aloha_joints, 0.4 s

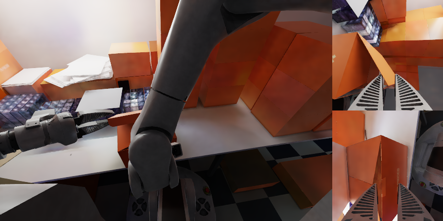R joints 46 23 -126 -126 -51 30 65, 185 102 160, 60 16 -78, -76 -20 -62, 55. L joints 136 54 -51 -116 -145 52 0, 229 241 312, 61 -73 -30, 19 -23 95, 31. Base. Head 0 44. Camera -117 25 682, 71 0 -70, 0 -100 -1
[2.372, 0.940, -0.881, -2.030, -2.525, 0.900, 0.003, 0.26, 0.795, 0.394, -2.198, -2.192, -0.884, 0.527, 1.136, 0.46, 0.000, 0.000, 0.000, 0.000, 0.773]

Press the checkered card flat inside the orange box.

[2.372, 0.940, -0.881, -2.030, -2.525, 0.900, 0.003, 0.25, 0.693, 0.365, -2.225, -2.148, -0.930, 0.585, 1.172, 0.45, 0.000, 0.000, -0.001, 0.000, 0.772]
